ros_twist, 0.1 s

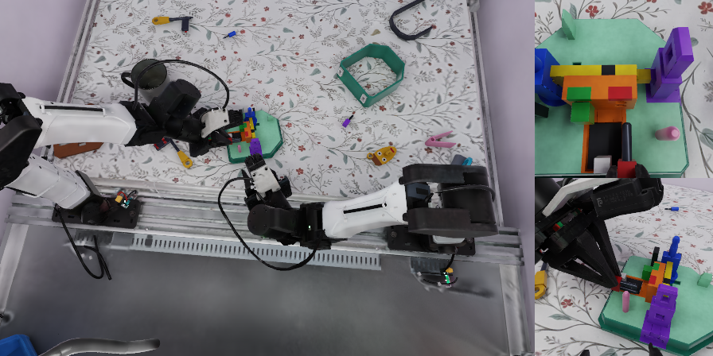R 108 30 91, 79 52 -33, 55 -83 2, 35. L 197 107 47, 16 -66 -73, -97 -23 1, 10. Camera -154 -21 854, 31 2 -95, 8 -100 1

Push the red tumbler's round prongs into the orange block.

right_twist: {linear: {x: 0.000, y: 0.000, z: 0.000}, angular: {x: 0.00, y: 0.00, z: 0.00}}
right_gripper: {position: 0.036}
left_twist: {linear: {x: 0.000, y: 0.000, z: 0.000}, angular: {x: 0.00, y: 0.00, z: 0.00}}
left_gripper: {position: 0.000}
